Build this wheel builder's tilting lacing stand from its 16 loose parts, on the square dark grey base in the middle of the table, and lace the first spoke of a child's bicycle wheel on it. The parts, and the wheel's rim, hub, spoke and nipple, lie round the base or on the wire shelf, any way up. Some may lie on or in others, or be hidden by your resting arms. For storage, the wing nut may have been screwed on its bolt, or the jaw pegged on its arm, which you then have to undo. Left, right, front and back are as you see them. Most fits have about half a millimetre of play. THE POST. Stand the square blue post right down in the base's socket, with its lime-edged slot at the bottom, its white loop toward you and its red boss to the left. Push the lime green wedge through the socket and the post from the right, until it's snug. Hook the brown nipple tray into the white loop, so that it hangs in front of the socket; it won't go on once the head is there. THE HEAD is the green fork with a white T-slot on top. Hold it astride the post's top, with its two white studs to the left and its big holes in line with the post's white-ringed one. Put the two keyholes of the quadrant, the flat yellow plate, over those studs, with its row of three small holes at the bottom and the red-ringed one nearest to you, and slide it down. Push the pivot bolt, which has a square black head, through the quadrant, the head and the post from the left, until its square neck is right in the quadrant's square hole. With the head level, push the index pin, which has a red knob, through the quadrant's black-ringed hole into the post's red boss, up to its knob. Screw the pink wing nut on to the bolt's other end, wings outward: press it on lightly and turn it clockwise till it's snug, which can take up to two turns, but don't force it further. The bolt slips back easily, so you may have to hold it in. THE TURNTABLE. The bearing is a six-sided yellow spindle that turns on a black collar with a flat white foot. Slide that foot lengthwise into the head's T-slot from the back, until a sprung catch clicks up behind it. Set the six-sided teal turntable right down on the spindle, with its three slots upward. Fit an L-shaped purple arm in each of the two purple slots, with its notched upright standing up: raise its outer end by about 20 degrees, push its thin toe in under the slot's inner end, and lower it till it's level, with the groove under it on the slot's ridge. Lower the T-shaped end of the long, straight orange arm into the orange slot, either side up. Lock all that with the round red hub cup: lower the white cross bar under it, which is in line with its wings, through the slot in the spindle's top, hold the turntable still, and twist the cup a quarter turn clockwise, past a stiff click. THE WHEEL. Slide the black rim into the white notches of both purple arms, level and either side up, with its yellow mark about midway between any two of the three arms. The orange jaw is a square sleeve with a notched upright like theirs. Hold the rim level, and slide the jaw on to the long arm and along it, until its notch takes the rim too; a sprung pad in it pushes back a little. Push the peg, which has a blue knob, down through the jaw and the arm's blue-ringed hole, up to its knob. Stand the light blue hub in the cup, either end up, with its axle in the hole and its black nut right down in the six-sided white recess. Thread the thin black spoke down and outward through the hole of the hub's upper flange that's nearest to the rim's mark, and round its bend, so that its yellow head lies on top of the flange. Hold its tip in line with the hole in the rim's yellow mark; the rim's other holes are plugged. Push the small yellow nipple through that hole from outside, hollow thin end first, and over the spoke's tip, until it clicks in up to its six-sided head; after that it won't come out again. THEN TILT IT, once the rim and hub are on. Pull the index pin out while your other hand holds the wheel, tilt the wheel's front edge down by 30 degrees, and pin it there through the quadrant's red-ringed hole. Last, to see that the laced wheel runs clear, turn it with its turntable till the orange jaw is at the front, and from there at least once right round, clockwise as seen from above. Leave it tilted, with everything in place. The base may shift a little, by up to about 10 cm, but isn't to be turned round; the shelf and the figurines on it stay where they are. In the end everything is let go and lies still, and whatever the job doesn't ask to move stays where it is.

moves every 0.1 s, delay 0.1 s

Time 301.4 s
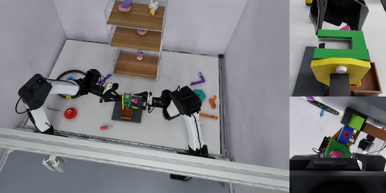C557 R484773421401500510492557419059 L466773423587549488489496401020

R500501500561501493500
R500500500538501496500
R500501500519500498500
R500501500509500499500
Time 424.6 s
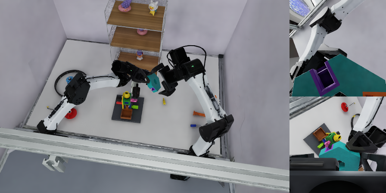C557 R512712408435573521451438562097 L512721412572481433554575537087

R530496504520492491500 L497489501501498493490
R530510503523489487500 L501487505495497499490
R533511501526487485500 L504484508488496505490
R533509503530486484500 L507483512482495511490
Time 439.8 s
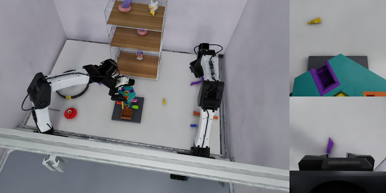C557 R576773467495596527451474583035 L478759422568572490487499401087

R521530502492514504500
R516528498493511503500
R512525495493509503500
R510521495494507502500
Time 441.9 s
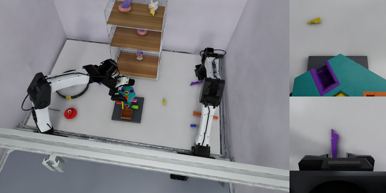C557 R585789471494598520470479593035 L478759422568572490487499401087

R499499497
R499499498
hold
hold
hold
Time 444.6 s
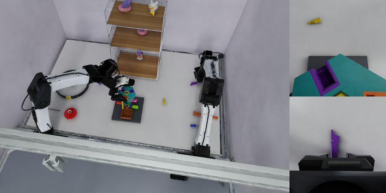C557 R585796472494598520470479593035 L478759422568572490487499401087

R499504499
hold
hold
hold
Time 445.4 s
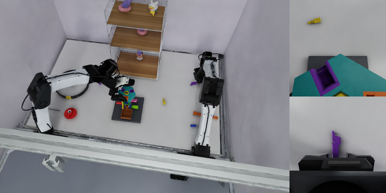C557 R585797472494598520471480593027 L478759422568572490487499401087

R500485497498501498482
R500471500500501496490
R500461502502501495489
R495453509508501490489
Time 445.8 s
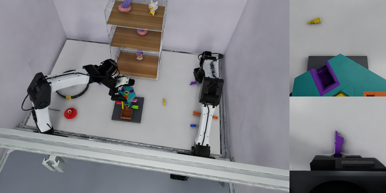C557 R585796471496598518471482594012 L478759422568572490487499401087

R490447512513502485490
R486441512518503481490
R484435514523504479490
R487432515527506480490
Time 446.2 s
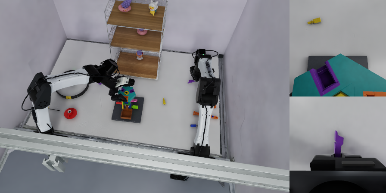C557 R579790471507597522468481593012 L478759422568572490487499401087

R492433516529508480490
R494436513530510482490
R495436510530511482490
R494434506532511484490
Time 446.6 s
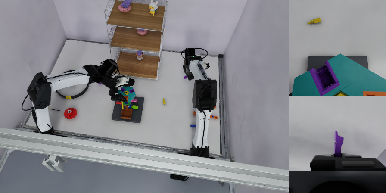C557 R572778471523589539466470589012 L478759422568572490487499401087

R494431504533512485490
R493430499534512487490
R493428496535513489490
R494429491536514491490
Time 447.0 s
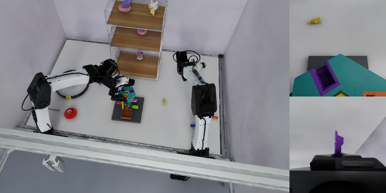C557 R566768468536575555466456583012 L478759422568572490487499401087

R495429488537514493490
R486435491536509497490
R478441495535504501490
R477449500531501502490
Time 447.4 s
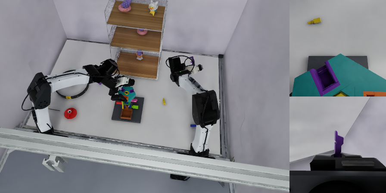C557 R560757463543558570467438571012 L478759422568572490487499401087

R471458503526497504490
R467463504523493505490
R463466503521490505490
R461466500520489505490
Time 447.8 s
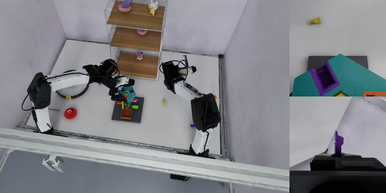C557 R547754462535545582465425556012 L478759422568572490487499401087

R457465498520487505490
R459464498518487506490
R459465495518486506490
R458464493518485507490
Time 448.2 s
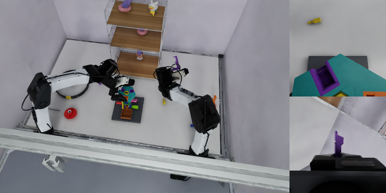C557 R536753459524539589461420545012 L478759422568572490487499401087

R460465491517485506490
R459464488518484507490
R458462486518484507490
R462462485518485507490
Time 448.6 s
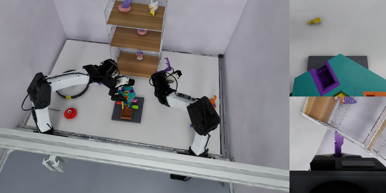C557 R522752454508531595459414531012 L478759422568572490487499401087

R461460483518484508490
R461459480519484508490
R465460480518485508490
R465459476518485508490
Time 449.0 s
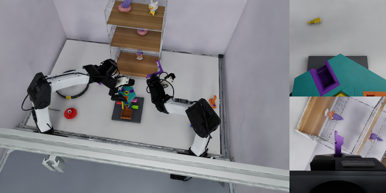C557 R512751448494524597458411519012 L478759422568572490487499401087

R466458474518484509490
R470459475517486509490
R472461473517486509490
R476464475516487509490
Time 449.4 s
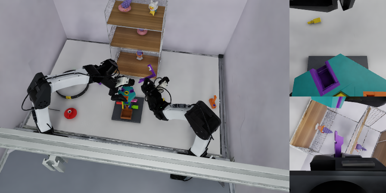C557 R502749440479515597460408506012 L478759422568572490487499401087

R480467476515488508490
R483467479514490508490
R488466486512492508490
R491471490511494507490
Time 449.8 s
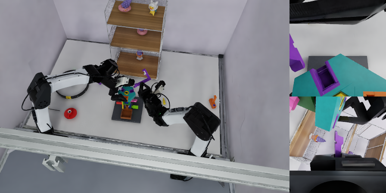C557 R496748433469509595463407497012 L478759422568572490487499401087

R495476493509496506490
R496480494508496505490
R496483495507497504490
R495485495507497503490
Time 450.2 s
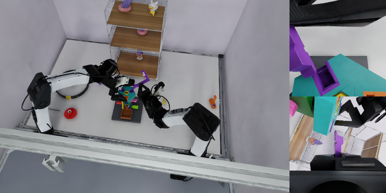C557 R495748431466506594466406494012 L478759422568572490487499401087

R494487495507497503490
R494491496506497502490
R496491498505497502490
R496488499505498502490
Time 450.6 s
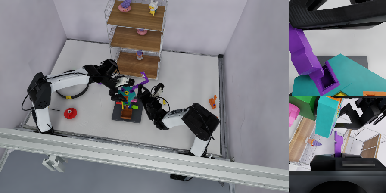C557 R494749429465505593466406492012 L478759422568572490487499401087

R497485499506498503490
R497484500506498503490
R497485500506498502490
R496485500505498502490
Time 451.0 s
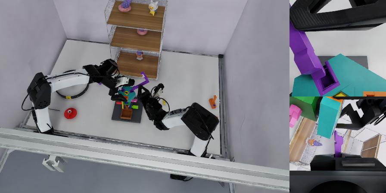C557 R494749429465504593467406491012 L478759422568572490487499401087

R497487500505498502490
R498490500503499501490
R498493500
R499496500
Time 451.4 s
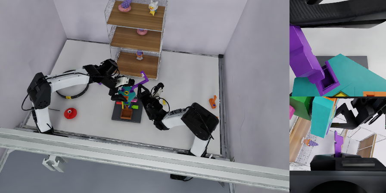C557 R494746429464501593468406488012 L478759422568572490487499401087

R499497501
R499497501
R499497501
R500497501
R500497501
R499497501
R499497500
R499497500
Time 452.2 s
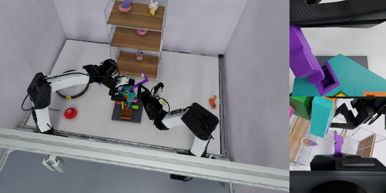C557 R493746429463500593468406487012 L478759422568572490487499401087

hold
hold
hold
hold
hold
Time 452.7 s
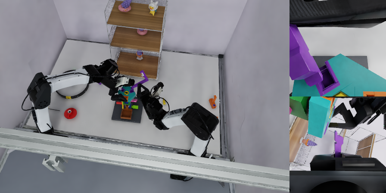C557 R493746429463500593468406487012 L478759422568572490487499401087

hold
hold
hold
hold
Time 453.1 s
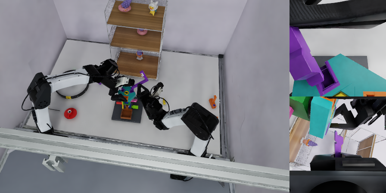C557 R493746429463500593467406488012 L478759422568572490487499401087

hold
hold
hold
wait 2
L499501499500500500514
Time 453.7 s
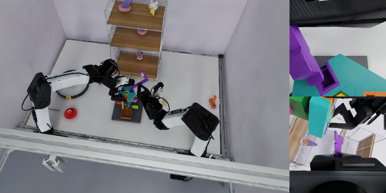C557 R493745429463500593467406487012 L478759422568572490487499401087

L498503497499500501512
L489490499498499500511
L486471504499498496500
L488461508501498493500
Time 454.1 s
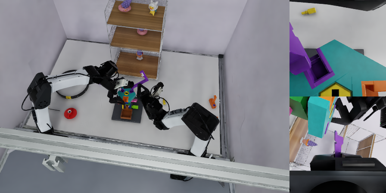C557 R493745429463500593467406487012 L475763420564576488488494401097

L497445511502495487500
L508434512503492481500
L516430513502491478500
L524425514501490475500
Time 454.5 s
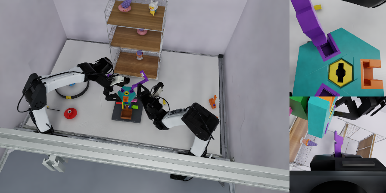C557 R493745429463500593467406487012 L471757422565575491494493400097

L529421516501489472500
L528429514503492474500
L525434512504494476500
L525427509503494474500
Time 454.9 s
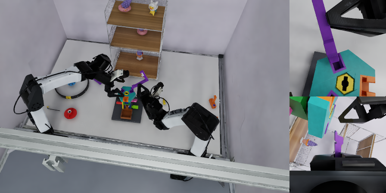C557 R493745429463500593467406487012 L474749424573568496505489401097

L527418508502493471500
L524423506503495473500
L520431504505498477500
L517438503506500480500
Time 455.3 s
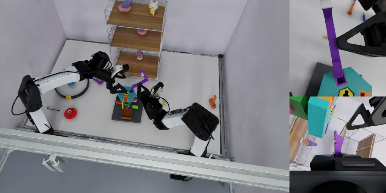C557 R493745429463500593467406487012 L477742427580560501512485402097

L519432502505498477460
L522421500504497474460
L520423500505498475460
L517430499506499478477
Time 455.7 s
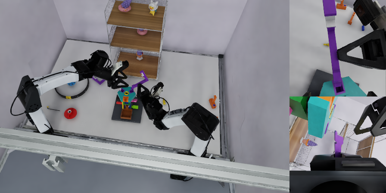C557 R493745429463500593467406487012 L479737427584555503516481403055

L512441499508501482483
L510450498509503485495
L510451500510502485500
L510450501509501485500
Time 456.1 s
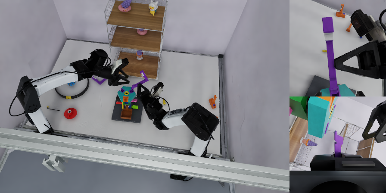C557 R493745429463500593468406487012 L480734427586551504517480404036

L519451508507495484500
L527453514504490483500
L527454515505490483500
L528463516505491485500
L525472516506493488500
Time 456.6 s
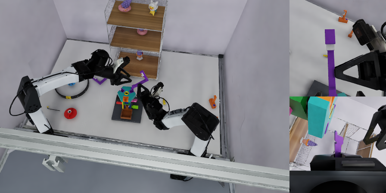C557 R493745429463500593468406487012 L484732429587549510523477405036

L525476515506495490500
L524474513507496490500
L522470512507497489500
L520468510507498488500
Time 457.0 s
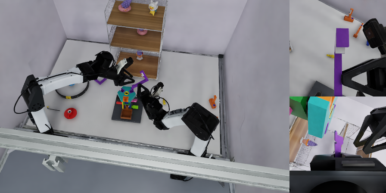C557 R493745429463500593468406487012 L486737430585552512528477407036

L520467510507498488500
L521467510508498488500
L522468509508498488500
L521466508508499488500
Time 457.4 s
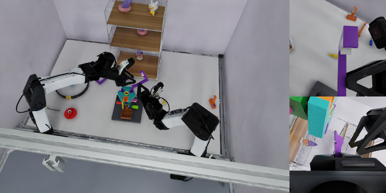C557 R493745429463500593468406487012 L487739431584553514530477407036

L519463508508499487500
L517461508508500487500
L517460508508500487500
L516460507507500487500
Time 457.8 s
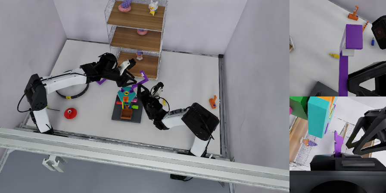C557 R493745429463500593468406487012 L488740432583554515531477408036

L516461507507500487500
L514465506507500488500
L511474504506500491500
L507484503504500494500
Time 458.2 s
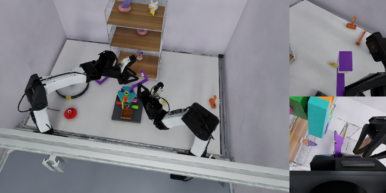C557 R493745429463500593468406487012 L492732433587546517529479407036

L504490502502500496500
L502496502
hold
hold
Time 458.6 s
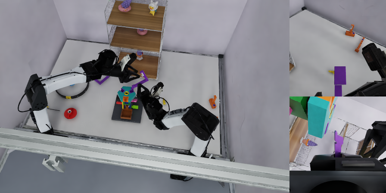C557 R493745429463500593468406487012 L493730433589542518528480406036

L499503500
L499502500
L499502500
L499502500
L499502500
hold
L499502500
hold
hold
L500502499
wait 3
L507505502
L513507504501499501500
L517508505
L515504503
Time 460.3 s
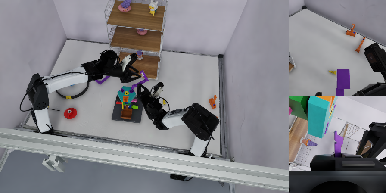C557 R493745429463500593468406487012 L495732435588544518529480406036

L513499501
L511495501503499498500
L512494501503499498500
L512495501502500498500
